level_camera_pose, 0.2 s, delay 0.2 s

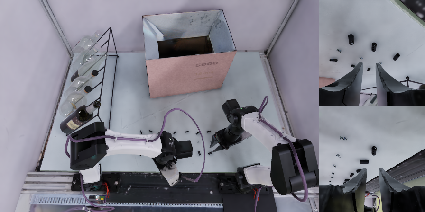R 212 902 322, -19 98 -9, 42 0 -91, 20. L -38 902 303, -9 98 16, -83 2 -56, 20. Camera 954, -2 86 51, 100 3 0
R553726331481598491542500409020 L490726326491598516417502444020

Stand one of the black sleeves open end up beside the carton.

R553725330481598490542499409020 L490725326489598517416500446020
